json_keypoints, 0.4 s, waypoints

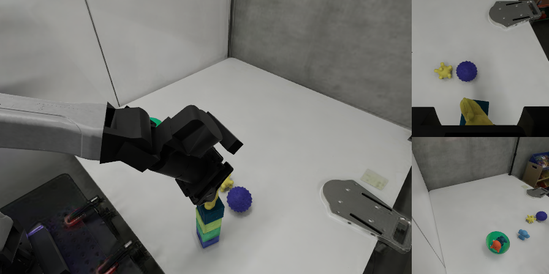R 374 -216 283, 61 -16 -78, -24 -97 1, 33. Camera 172 -414 721, 52 51 -69, 70 -71 0
{"arm": {"points": [301.2, -196.4, 376.3, 380.8, -190.2, 283.0, 368.0, -241.3, 283.5]}}

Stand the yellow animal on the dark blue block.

{"arm": {"points": [305.9, -199.1, 362.7, 378.7, -207.1, 267.2, 373.9, -226.5, 267.2]}}
